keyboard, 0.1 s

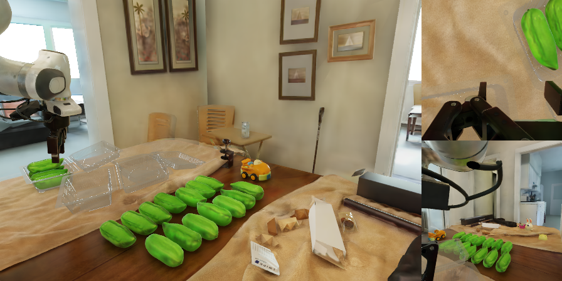R -527 285 860, -19 98 10, -26 -15 95, 70. Camera 435, 0 27 96, 100 2 0

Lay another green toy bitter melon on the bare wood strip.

> a10 r2 w10 q2
